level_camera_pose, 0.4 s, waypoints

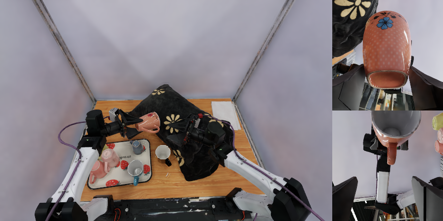R 25 575 335, -90 2 43, -7 98 -18, 80. L -120 586 371, 83 21 51, 9 -96 25, 64. Camera 891, 1 79 62, 100 -1 0
R506644334410502543493598482080 L470646343583521551509404525064

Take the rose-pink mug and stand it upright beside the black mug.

L471641342586515549508402516023
